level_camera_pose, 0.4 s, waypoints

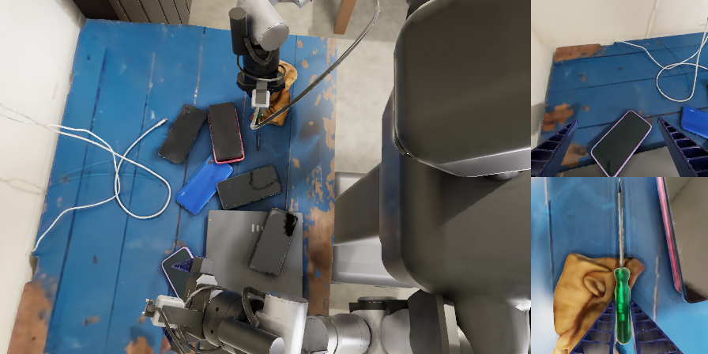R -11 895 420, -1 96 -28, -100 0 3, 18. L -190 718 -74, -80 58 18, 22 0 98, 103. Camera 917, 1 97 22, 100 -1 0
R497724355499596472400500503018 L452680232420558518522500598103

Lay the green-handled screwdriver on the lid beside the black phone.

R497708349499596472400500504000
